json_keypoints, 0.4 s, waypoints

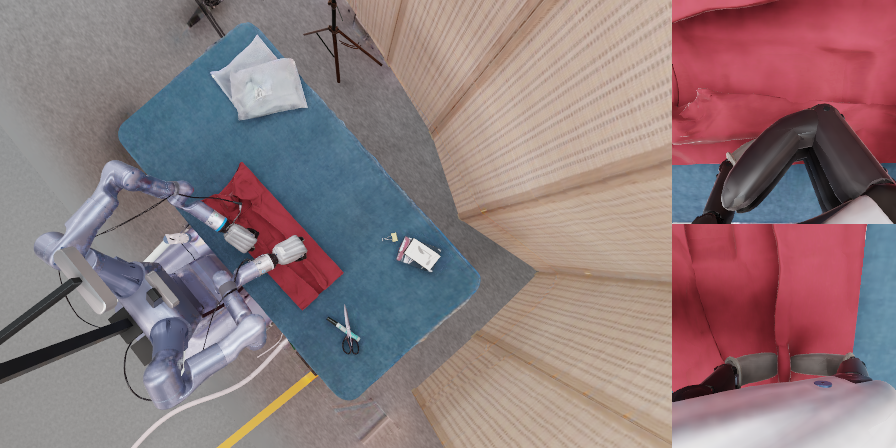R 437 -138 62, 4 0 -100, 100 -1 4, 7, tips -5 104 110, -20 117 138, -22 84 85, -39 81 76, -54 84 60. L 322 8 18, 1 -1 -100, 5 -100 1, 0, tips 0 103 106, 21 114 135, 25 84 89, 39 86 72, 55 87 60. Camera 562 -217 1499, 3 4 -100, 77 -64 0
{"right": {"points": [431.9, -138.7, 182.2, 423.3, -138.1, 61.8, 450.3, -138.4, 62.9], "thumb": [-4.6, 103.8, 109.9], "index": [-19.7, 116.9, 137.7], "middle": [-22.0, 84.0, 85.0], "ring": [-39.1, 81.2, 76.0], "little": [-54.4, 83.8, 60.3]}, "left": {"points": [321.2, 9.3, 138.4, 322.5, -1.9, 18.5, 321.4, 18.0, 18.3], "thumb": [0.2, 103.2, 105.7], "index": [20.8, 113.9, 135.4], "middle": [25.5, 83.5, 88.6], "ring": [38.8, 86.4, 71.9], "little": [55.2, 87.3, 60.2]}}

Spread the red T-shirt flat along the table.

{"right": {"points": [433.8, -142.9, 185.4, 430.0, -143.1, 65.1, 450.0, -143.5, 66.1], "thumb": [-4.8, 103.6, 110.6]}, "left": {"points": [320.4, 11.7, 134.4, 321.0, 2.2, 14.3, 319.9, 22.2, 14.4], "thumb": [0.4, 103.1, 106.6], "index": [20.8, 114.0, 135.4]}}
